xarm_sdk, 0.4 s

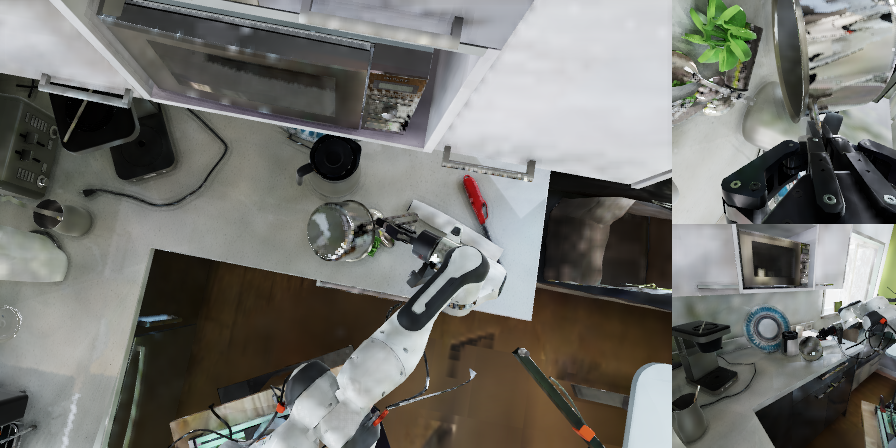R 517 -469 141, 69 62 -36, 3 48 88, 5. Camera 375 -294 1467, 13 -4 -99, -29 -96 0
arm.set_servo_cartesian([516.5, -469.2, 140.8, 112.5, 18.0, 139.1])
arm.set_gripper_position(46)

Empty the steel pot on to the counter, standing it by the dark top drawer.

arm.set_servo_cartesian([511.5, -450.9, 170.8, 111.4, 13.9, 133.7])
arm.set_gripper_position(0)
